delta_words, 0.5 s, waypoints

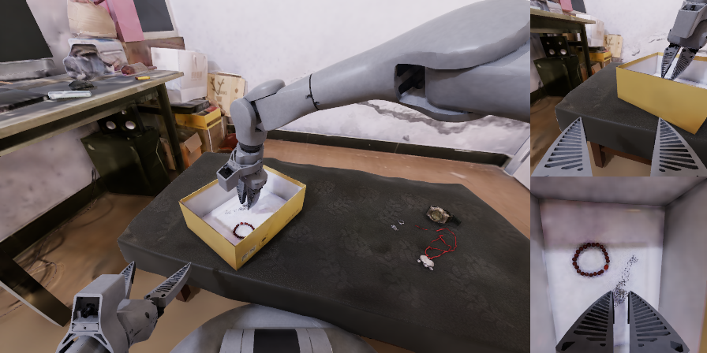R -59 481 522, -10 98 19, -73 -20 66, 24. L -241 464 281, -1 41 91, 100 2 0, 119. Base. Camera 538, 0 58 81, 100 0 0

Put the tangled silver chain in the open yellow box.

R right 2 down 15 tipaway 0 close 4 L right 0 close 1 B500500500
